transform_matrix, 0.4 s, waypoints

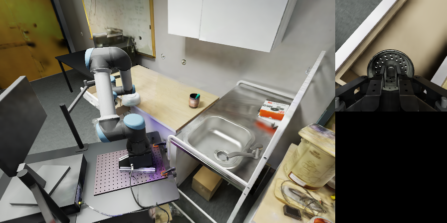R -155 640 -20, -9 32 -94, 32 91 28, 16. Camera -8 -753 833, 21 78 -60, 96 -26 0
matrix: -0.945 0.316 -0.085 -0.155 0.275 0.906 0.321 0.640 0.179 0.280 -0.943 -0.020; gripper: 0.016

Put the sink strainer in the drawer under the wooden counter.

matrix: -0.948 0.296 -0.118 -0.159 0.286 0.953 0.099 0.646 0.142 0.060 -0.988 -0.080; gripper: 0.000
